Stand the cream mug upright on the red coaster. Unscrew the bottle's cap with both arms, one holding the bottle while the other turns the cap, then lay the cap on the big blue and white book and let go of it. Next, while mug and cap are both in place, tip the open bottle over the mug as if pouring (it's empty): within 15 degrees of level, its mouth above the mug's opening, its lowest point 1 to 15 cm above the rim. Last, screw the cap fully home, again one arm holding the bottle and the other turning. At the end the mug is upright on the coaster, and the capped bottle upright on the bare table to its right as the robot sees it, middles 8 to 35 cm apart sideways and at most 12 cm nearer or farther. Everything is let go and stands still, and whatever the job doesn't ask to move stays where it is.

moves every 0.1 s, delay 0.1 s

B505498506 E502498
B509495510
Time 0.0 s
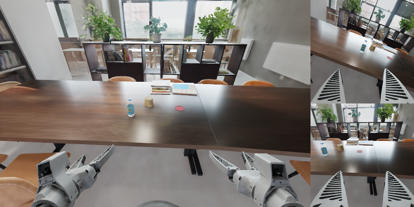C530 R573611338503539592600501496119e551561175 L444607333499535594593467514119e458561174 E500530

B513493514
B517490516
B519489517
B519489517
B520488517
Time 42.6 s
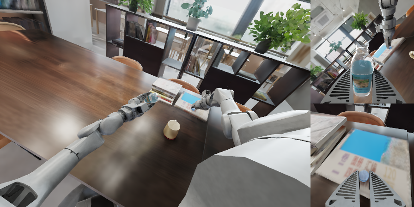C537 R619652454508578563600498490027e581567325 L518613406556500583559570460057e437587261 E473541

R497491494499500500473 L490501501497500495490
R499495496 L495501500498500497490
R498496497 L498502499
R498496497
R498495497
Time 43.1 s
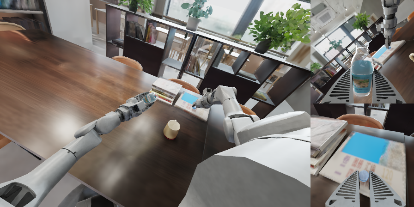C537 R618648453508577563599497490027e583569323 L516613406557500582563565457057e436587261 E473541

R498496497 L498501500
R499496497 L498501500
R499496497
R499496497
R498498498
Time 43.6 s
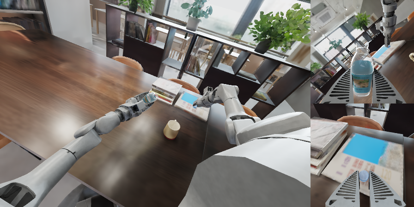C537 R618645452508577563599497490027e584569321 L516613406557500582563565457057e436587261 E473541

hold
hold
R499501499
R499501499
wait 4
R494497496501496499490
R489494493502492498490
R483491485504487496490
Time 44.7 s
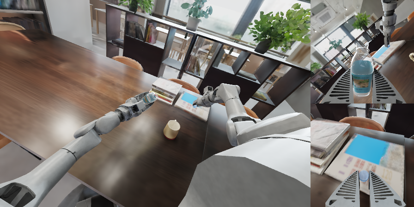C537 R616643451506577564600498493027e587570318 L515613406557500582563565457057e436587260 E473541

R478488481505483494490
R475489478505481492490
R475489478505482492490
R474488478506482493490
R473489478506481493490
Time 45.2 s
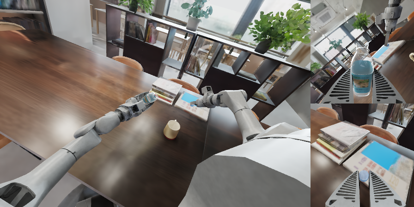C537 R604635443493570571597488521027e599575301 L515613406557500582563565457057e436587260 E473541

R474489477505481493490
R475489478505481492490
R475488479506481492490
R474488479506481493490
R474488479506481493490
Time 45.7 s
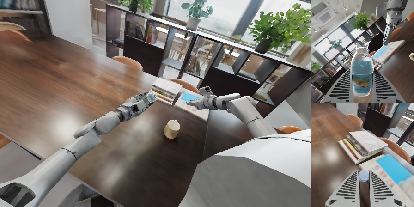C537 R591627434476564573583475549027e610573287 L515613406557500582563565457057e436587260 E473541

R473487478506481493490
R473487478506481493490
R473487479506481493490
R472487479506482493490
R472486479506482493490
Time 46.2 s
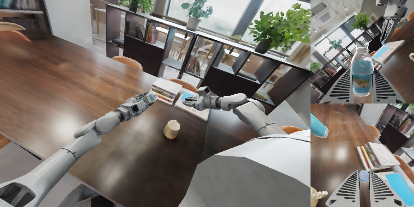C537 R577618424460559570561460569027e616568278 L515613406557500582563565457057e436587260 E473541

R472486479506481493490
R472485480506481493490
R472485480506481493490
R472485479506481493490
R473485479506481493490
